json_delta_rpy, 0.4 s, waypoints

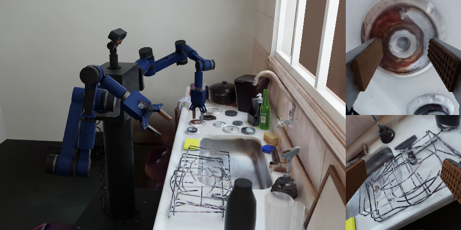R 332 -503 296, 79 1 -61, -32 -84 -43, 75. L 369 312 36, 1 0 -100, 89 -45 1, 48. Base. Camera 579 -1694 790, -17 92 -34, 98 18 0

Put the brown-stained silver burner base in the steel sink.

{"right": {"rotation": {"roll": 0.0, "pitch": -0.1, "yaw": 0.0}}, "left": {"position": {"x": 0.7, "y": -2.7, "z": -5.9}, "rotation": {"roll": 0.0, "pitch": 0.4, "yaw": 0.7}, "grip": 0.67}}
